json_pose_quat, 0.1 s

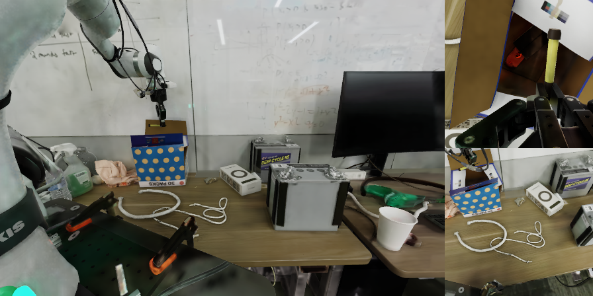R 669 393 325, 7 3 -100, 57 82 6, 11. Camera -10 -283 492, 85 43 -31, 44 -90 -1
{"arm": {"position": [0.669, 0.393, 0.325], "rotation": [0.030, 0.301, 0.953, 0.025], "gripper": 0.011}}

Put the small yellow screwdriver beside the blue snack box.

{"arm": {"position": [0.625, 0.376, 0.331], "rotation": [0.033, 0.321, 0.946, 0.018], "gripper": 0.000}}
